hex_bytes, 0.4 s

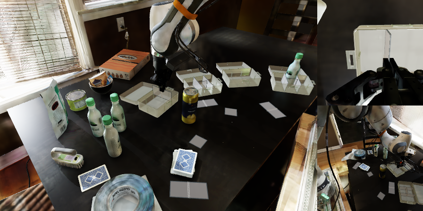R 1 467 744, -2 100 4, -63 2 -78, 5. Camera 546, -2 60 80, 100 3 0

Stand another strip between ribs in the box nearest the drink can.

80580A86E805809804FFF
